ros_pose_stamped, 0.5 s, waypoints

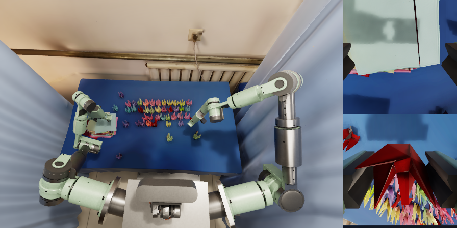R 420 -149 163, 11 15 -98, -76 65 1, 47. L 420 440 117, 3 -2 -100, 0 -100 2, 75. Camera -7 -8 1201, 41 0 -91, 3 -100 1
right_pose: {position: {x: 0.4195, y: -0.1485, z: 0.1629}, orientation: {x: -0.416, y: 0.905, z: 0.043, w: 0.081}}
right_gripper: {position: 0.0469}
left_pose: {position: {x: 0.4201, y: 0.4396, z: 0.1172}, orientation: {x: 1.000, y: -0.002, z: 0.015, w: 0.010}}
left_gripper: {position: 0.0754}

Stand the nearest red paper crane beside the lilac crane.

right_pose: {position: {x: 0.4302, y: -0.1449, z: 0.0738}, orientation: {x: -0.418, y: 0.904, z: 0.042, w: 0.079}}
right_gripper: {position: 0.0465}
left_pose: {position: {x: 0.4206, y: 0.4418, z: 0.1177}, orientation: {x: 1.000, y: -0.002, z: 0.015, w: 0.010}}
